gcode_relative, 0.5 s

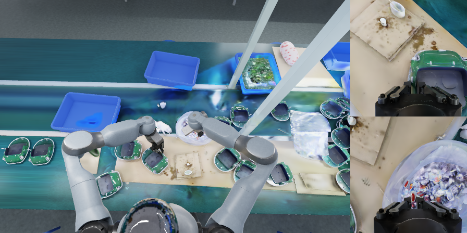R 557 -210 95, 17 -16 -97, 85 52 6, 11. L 424 30 56, -24 -24 -94, -71 70 1, 14. Camera 77 -50 1233, 47 0 -88, 2 -100 1

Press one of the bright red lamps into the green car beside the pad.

T1 G91 G1 X-18.8 Y9.6 Z19.8 A4.6 B-2.2 C5.6 S0.0
T2 G91 G1 X6.7 Y-1.1 Z17.0 A-2.5 B2.2 C4.1 S0.0
